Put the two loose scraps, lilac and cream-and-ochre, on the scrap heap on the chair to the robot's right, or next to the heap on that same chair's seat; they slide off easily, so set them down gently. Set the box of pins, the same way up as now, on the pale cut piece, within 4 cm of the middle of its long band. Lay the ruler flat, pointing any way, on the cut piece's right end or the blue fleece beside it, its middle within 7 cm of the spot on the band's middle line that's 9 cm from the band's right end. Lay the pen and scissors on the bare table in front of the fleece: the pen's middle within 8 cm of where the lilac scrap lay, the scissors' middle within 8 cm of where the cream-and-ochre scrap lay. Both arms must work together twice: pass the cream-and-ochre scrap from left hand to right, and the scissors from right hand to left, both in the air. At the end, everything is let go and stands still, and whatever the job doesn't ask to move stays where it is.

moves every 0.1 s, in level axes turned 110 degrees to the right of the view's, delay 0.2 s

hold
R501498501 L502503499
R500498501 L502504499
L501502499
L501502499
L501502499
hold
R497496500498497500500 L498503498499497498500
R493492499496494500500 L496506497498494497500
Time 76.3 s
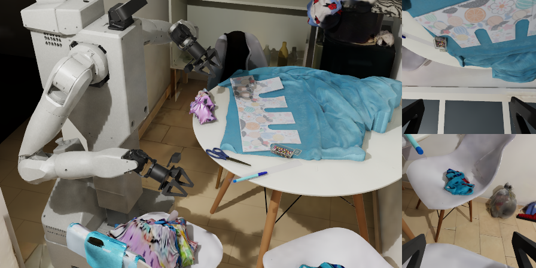C560 R578636324501536593596472510089e592640168 L461575312501565576400501501089e366583239

R485481497492486501500 L490512492495488493500e489479492
R480469497489480501500 L486516489493483490500e485470487
R478462498488477500500 L480519486491479488500e483466483
R477460498488476499500 L477516487492477489500
R473461496487475500500e640433577 L480518486492478489500
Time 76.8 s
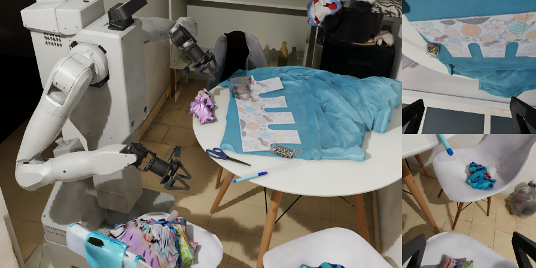C560 R570629321478551583591479537089e605638176 L456581308495572569404514477089e363577235

R469462492485472499500e653406590 L482524484490478488500e487466480
R458463485482466498500e653389604 L482524484490478487500e485455477
R448459480480460497500e647377619 L477519486491476488500e484444474
R438456475480455494500e635373632 L474517488492475489500
R430456469480451492500e620371641 L476522484489476488500
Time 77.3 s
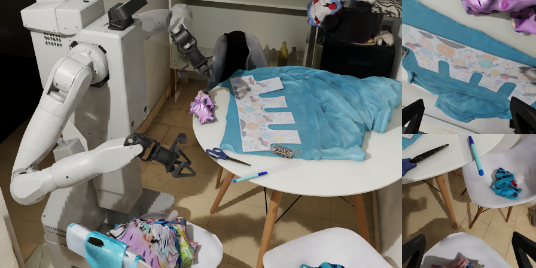C560 R561621321460555573582485556089e629630193 L449589301489582556424529442089e358562227

R420461461482448489500e601375647 L476523483489475488500e495427472
R413465455484446486500e582379653 L473523484489473487500e499428471
R403472448487443484500e561387659 L471524483489470486500e502435469
R391478440490440481500e542394668 L469523482489469486500e504445468
R380484433493436479500e524398678 L469518486491469487500e505456467
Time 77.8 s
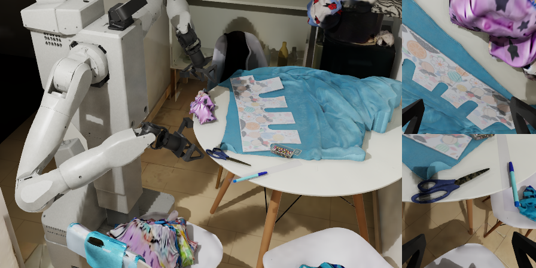C560 R544613320443557559564487575089e643620213 L442601293493593536454529416089e355538215

R368488426496432476500e504400690 L470516488491471488500e505467469
R357493420499428474500e483403702 L474514490492475489500
R345497414502424472500e462402713 L478513491493477489500
R333501407505420470500e439400725 L479514491493477489500
R321504401508415468500e414396735 L479515490493478489500
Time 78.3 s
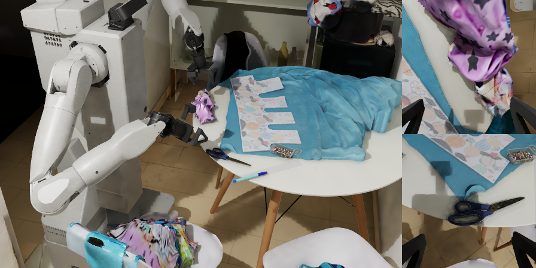C560 R528608315433557547548486586089e645616228 L432610286501598519498519402089e357523203

R311508397511411467500e390390742 L479514491493478489500
R323510401511415467500e392390730 L487507496496487494500
R312513395514411465500e368384736 L488506497497488494500
R323516399514415466500e370385724 L492504500499493496500e503490496
R327519399515416465500e363382718 L494505496497493496500e503489497
